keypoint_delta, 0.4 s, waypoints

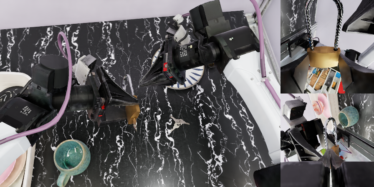R 5 545 284, -84 54 4, 53 84 -12, 0. L -35 562 222, 87 43 25, 37 -89 26, 57. Camera 847, -1 91 42, 100 1 0

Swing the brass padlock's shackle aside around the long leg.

R502496493496494490496494488 L498507501487543478515469498
